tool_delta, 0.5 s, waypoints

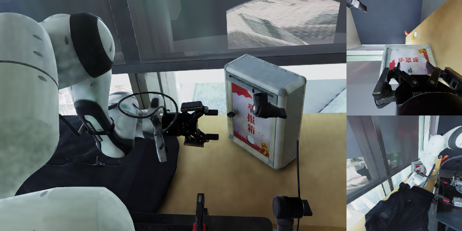R 48 598 731, 99 4 -15, -4 100 0, 88. Camera 739, -8 60 80, 99 14 0

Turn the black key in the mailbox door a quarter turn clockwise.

R491496500505499500500
